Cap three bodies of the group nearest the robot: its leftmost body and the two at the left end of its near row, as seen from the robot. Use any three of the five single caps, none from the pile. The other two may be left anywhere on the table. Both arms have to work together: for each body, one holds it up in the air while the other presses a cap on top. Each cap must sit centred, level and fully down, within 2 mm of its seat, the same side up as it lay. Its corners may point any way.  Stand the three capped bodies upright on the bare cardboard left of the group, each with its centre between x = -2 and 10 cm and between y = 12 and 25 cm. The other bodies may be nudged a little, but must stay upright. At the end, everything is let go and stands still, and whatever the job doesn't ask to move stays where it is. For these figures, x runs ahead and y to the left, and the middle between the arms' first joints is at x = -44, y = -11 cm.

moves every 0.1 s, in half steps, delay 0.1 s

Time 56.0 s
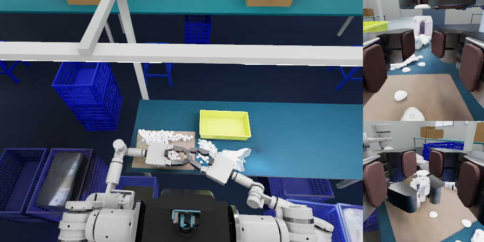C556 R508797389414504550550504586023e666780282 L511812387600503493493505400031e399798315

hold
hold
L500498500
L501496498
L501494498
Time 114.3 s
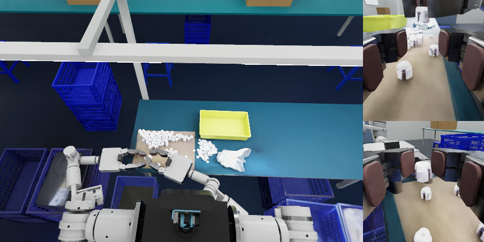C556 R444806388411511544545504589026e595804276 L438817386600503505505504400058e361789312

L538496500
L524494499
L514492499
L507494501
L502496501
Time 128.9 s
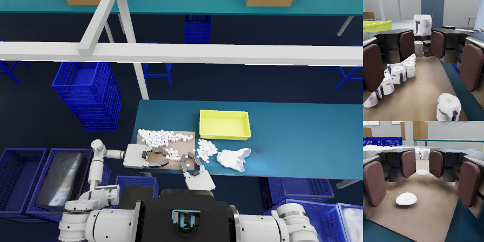C556 R505825397460501592592503540023e597797234 L476814385600500492492504400026e380794318

R506498489500480500500
R508496484500474500500
R512496482501472498500
R511498480501470498500
R511498480501468498500
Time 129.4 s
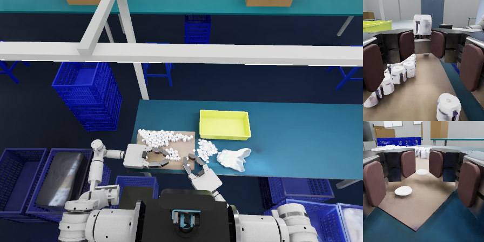C556 R506824393442501581581505558023e620799243 L476814385600500492492504400026e380794318

R510498482501468496500
R508500484501472496500
R510498485501474498500e605452614
R508502491503484497500
R507504501504494495500
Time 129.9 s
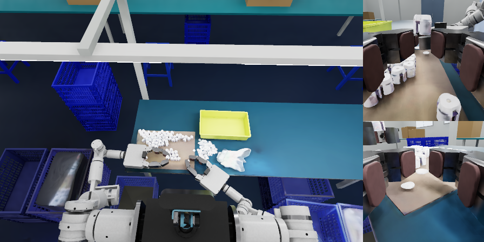C556 R508823389423501564564506577023e651792268 L476814385600500492492504400026e380794318

Re514490521
Re509494515
hold
hold
hold
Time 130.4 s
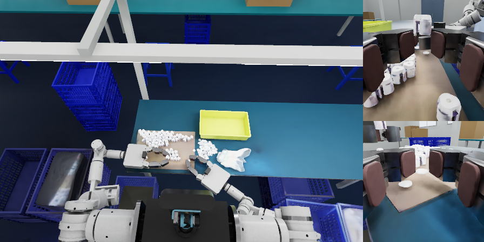C556 R508823389422502562562504578023e654790273 L476814385600500492492504400026e380794318

hold
L507502501
L517502501
L528502500
L537500502
L540502499
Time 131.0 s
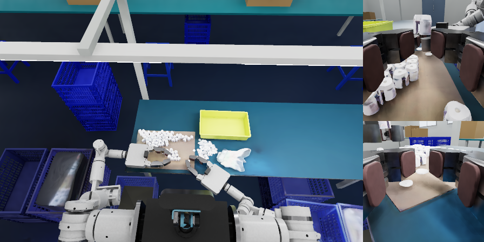C556 R508823389422502562562504578023e654790273 L480814387600500493493504400026e382794318

L540502499
L528500500
L516500500
L506500499
hold
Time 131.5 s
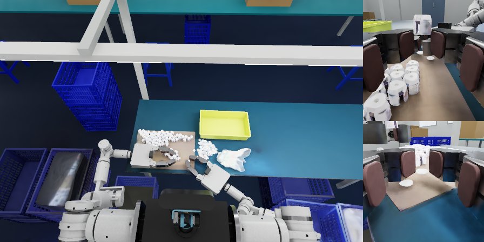C556 R508824389422502562562504578023e655790273 L487815387600500493493504400026e386795317

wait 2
R500492500
R501484498
R503468500500498500500
R501458498e515490497
R503452500500494500500 L500500500
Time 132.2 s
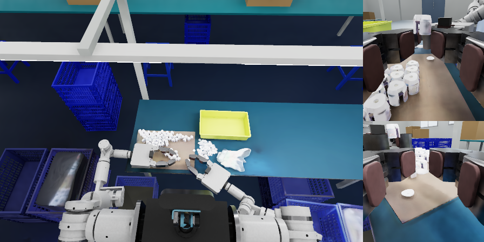C556 R508818388421502561561504579023e656789273 L487815387600500493493504400026e386796317

R501450498500492500500 L503500500
R502450501501490498500e528474528 L516502500
R500448500500486500500 L526502500
R503452503501488498500 L542502499
R502458501501490498500 L555502499
